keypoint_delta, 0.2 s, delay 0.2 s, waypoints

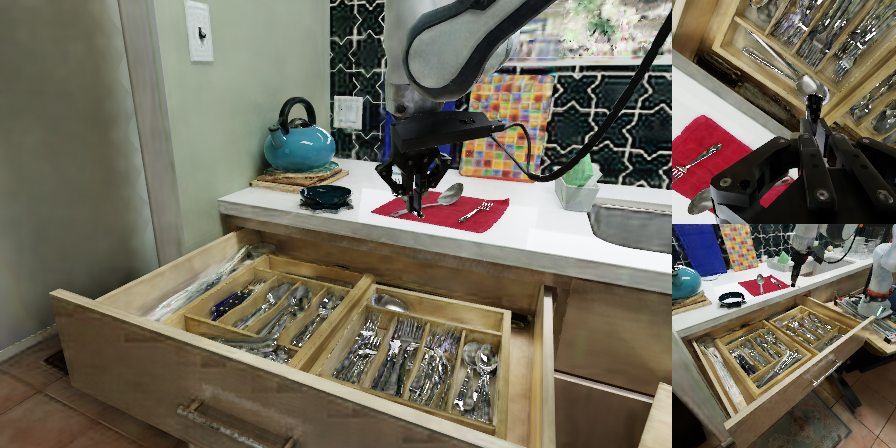R 139 212 695, 10 97 21, -97 14 -18, 12. Camera 298, 0 34 94, 100 0 0

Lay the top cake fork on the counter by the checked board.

R537491538494499504518497504
